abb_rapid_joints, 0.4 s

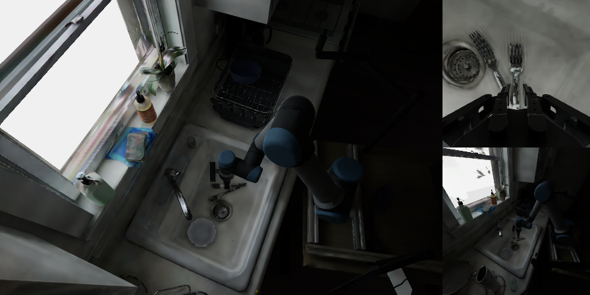R joints -202 -52 127 -165 -90 -27, 480 -48 -125, 0 0 -100, 9 -100 0, 22. Camera 450 453 1249, 5 -45 -89, -100 -6 -2
MoveAbsJ [-201.9,-51.9,126.9,-164.9,-90.0,-27.0], vmax, fine, tool0;
g_MoveTo 22.1;

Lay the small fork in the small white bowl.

MoveAbsJ [-202.5,-47.4,128.1,-170.5,-90.0,-27.1], vmax, fine, tool0;
g_MoveTo 28.1;
